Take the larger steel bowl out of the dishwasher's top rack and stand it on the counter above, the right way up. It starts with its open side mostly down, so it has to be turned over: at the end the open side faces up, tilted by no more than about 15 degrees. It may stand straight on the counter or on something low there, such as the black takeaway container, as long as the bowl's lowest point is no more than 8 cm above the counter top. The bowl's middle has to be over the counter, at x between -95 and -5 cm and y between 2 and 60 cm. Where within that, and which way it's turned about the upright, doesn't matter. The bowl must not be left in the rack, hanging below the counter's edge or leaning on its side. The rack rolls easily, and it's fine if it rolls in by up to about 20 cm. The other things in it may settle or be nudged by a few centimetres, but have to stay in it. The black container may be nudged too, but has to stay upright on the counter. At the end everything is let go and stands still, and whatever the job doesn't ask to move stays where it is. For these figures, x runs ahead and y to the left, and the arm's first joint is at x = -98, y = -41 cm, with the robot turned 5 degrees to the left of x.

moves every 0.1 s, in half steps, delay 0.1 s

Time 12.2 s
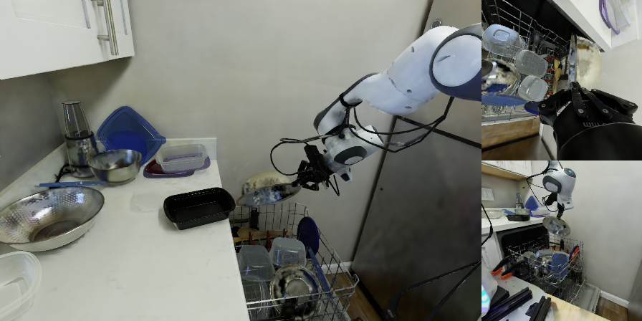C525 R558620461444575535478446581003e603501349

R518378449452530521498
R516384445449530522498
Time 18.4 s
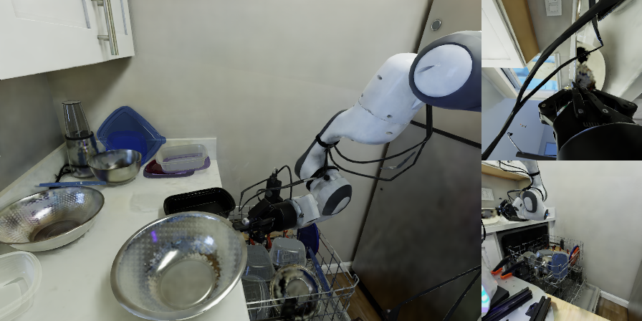C525 R500602368414489451490599495002e591506352

R500514494
R500510494
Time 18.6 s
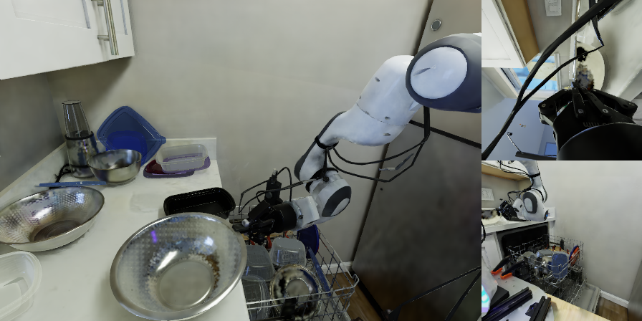C525 R500603368414488451490599495002e591507353

R500506494
R500504494
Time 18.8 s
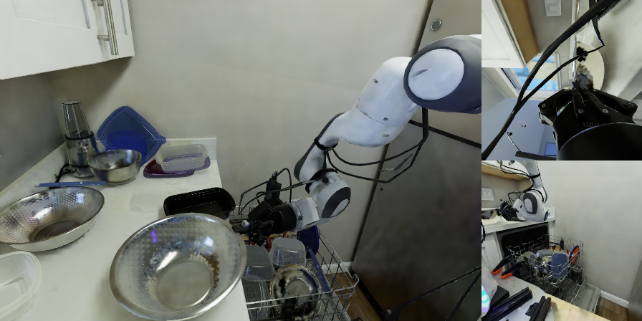C525 R500604368414488451489599494002e591508353

R501502496
hold
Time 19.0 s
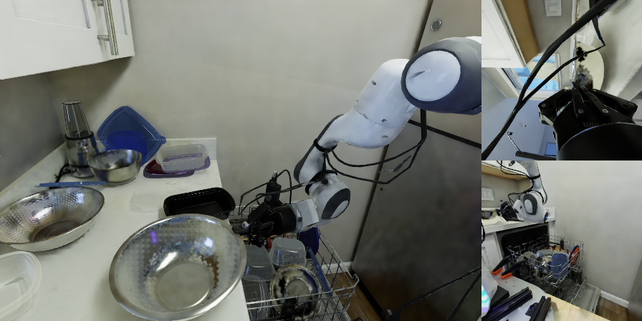C525 R500604368414487451489599494002e590508354

hold
R501496498
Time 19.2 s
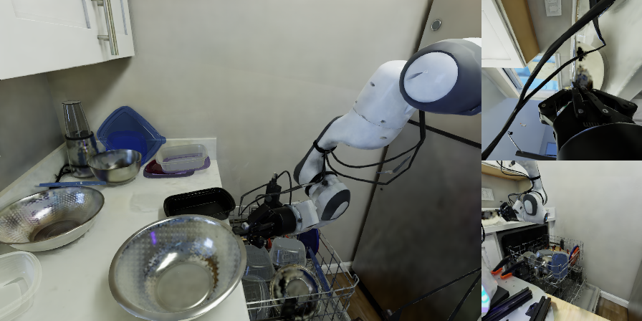C525 R500604368414487451488599493002e590508354

R501496498
R501496498
R501496498
R501496498
R501496498
R501496498
R501496498
R501496498
R501496498
R501496498
R501496498
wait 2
R503498500500498500538
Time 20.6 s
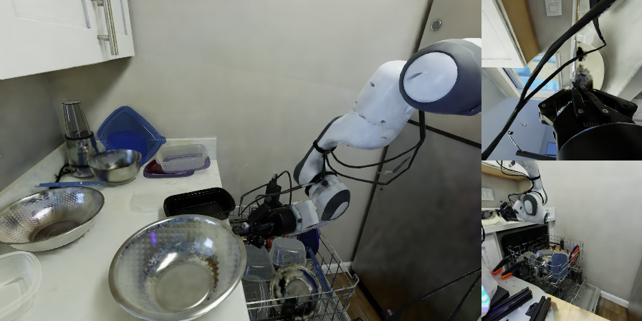C525 R500604368414486451488599493002e590508354

R503498500500498500538
R509500505501500498540
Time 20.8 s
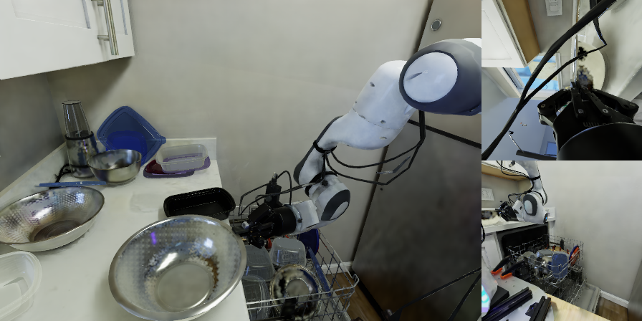C525 R500604367414486451488599493015e590508354

R518502510501500498540
R538502523501500498540
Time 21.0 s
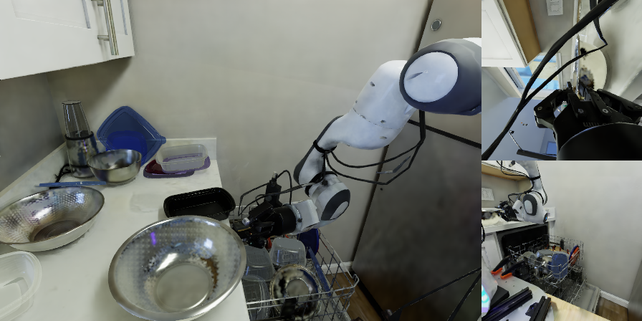C525 R500603368414485451487599493033e590508354

R562502533500500497540
R578490542500498497540
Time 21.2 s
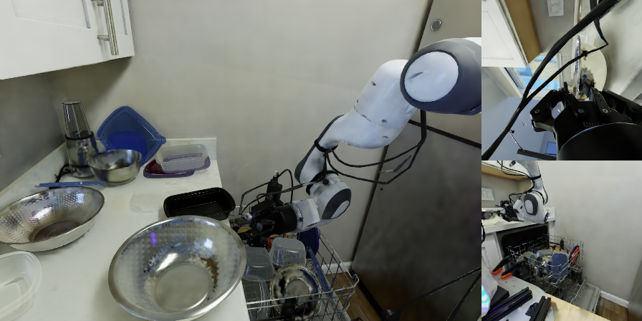C525 R502603369414485451487599493051e591508354

R585478546500498497537
R573472538500498497527
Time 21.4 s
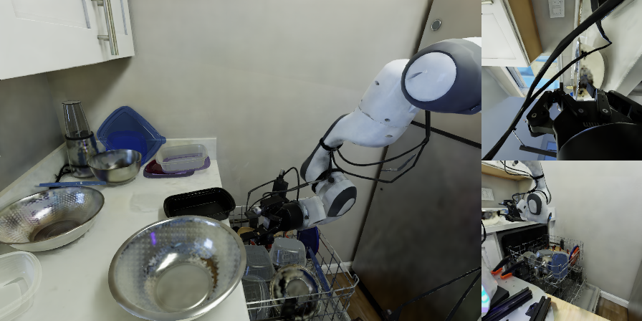C525 R508601373414485451486599494070e594508355

R563452531500498494519
R554436524498498493509
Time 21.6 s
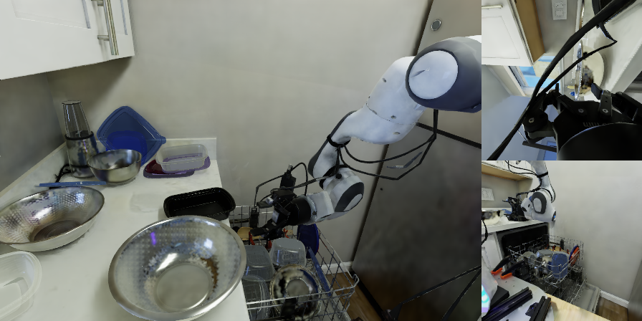C525 R513598376414484452485599494088e596506354

R542432513498496493500
R531432504498498493500
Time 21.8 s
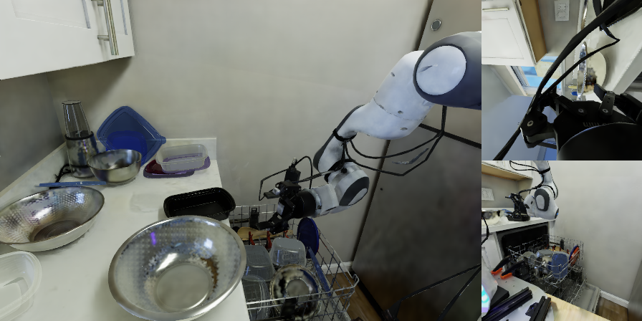C525 R516593379414484451485599494088e599504352

R522458496498498493500
R517482493498498493500
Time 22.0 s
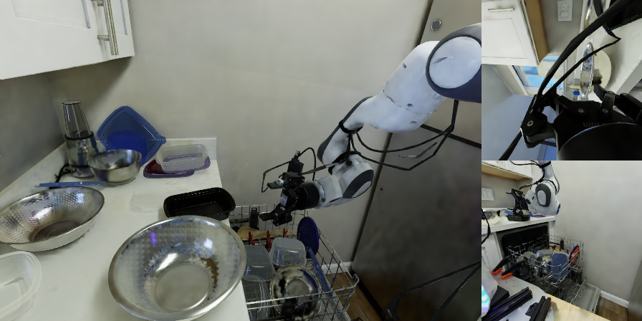C525 R517587379414485451485599495088e601502349

R515500492497498492500
R512510495495498493500
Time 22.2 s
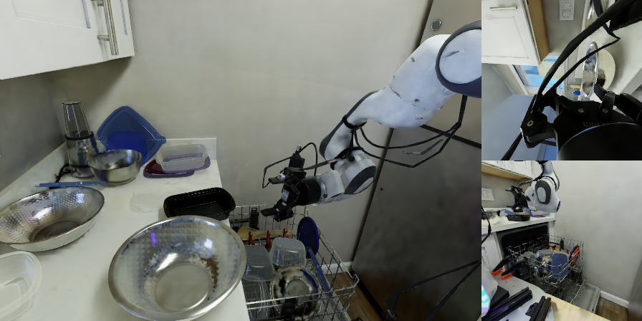C525 R517586379414485451485599495088e601500348

R511514496495498493500
R511514499495500493500
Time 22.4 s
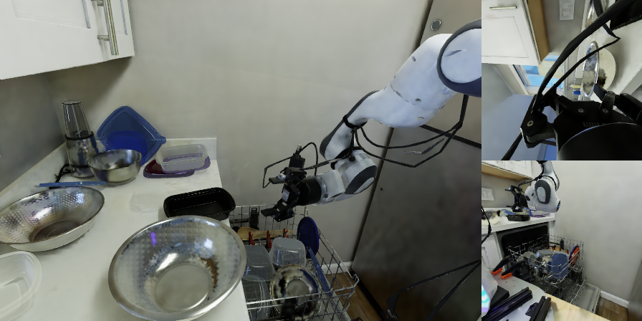C525 R517586378414485450486599494088e601500347

R510512501497500495500
R506508502
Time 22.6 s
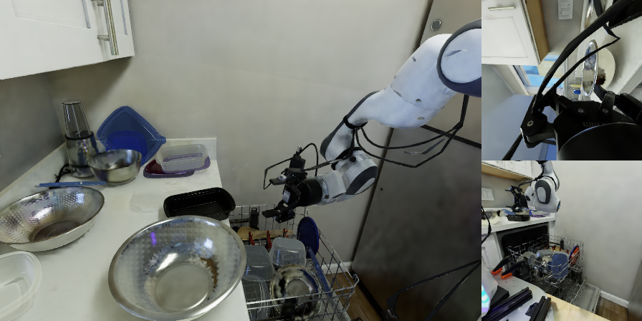C525 R518587378414485450487599493088e602500347

R503506503
R499504502
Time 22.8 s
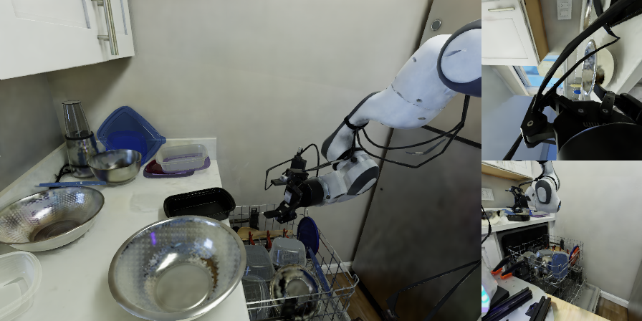C525 R519587378414485451488599492088e602500347

R497504500
R497504500
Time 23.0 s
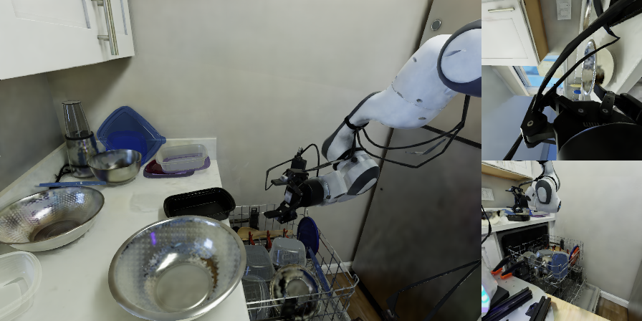C525 R519587378414486451488599492088e602500348

R497504500
R497502500
hold
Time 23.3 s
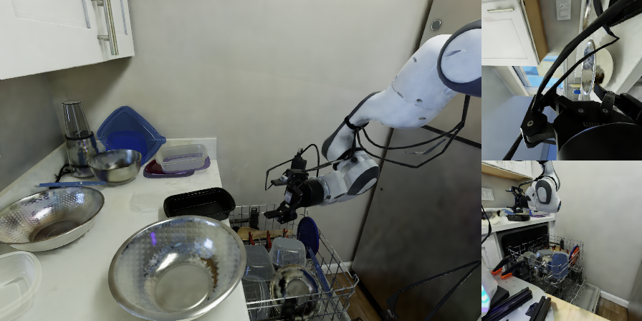C525 R519587378414486451488599492088e602500348

hold
hold
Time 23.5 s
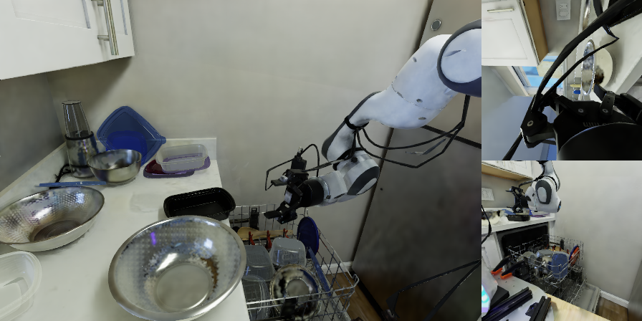C525 R519587378414486451488599493088e602500348

hold
hold
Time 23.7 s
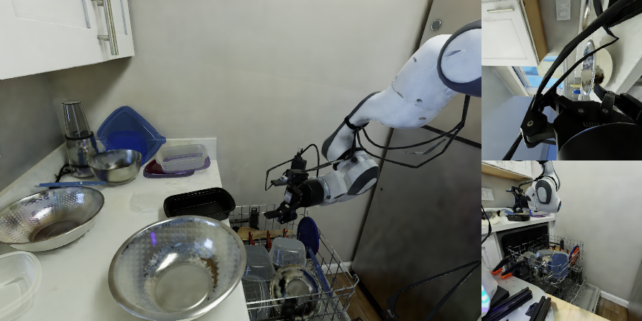C525 R519587378414486451488599493088e602500348

hold
hold
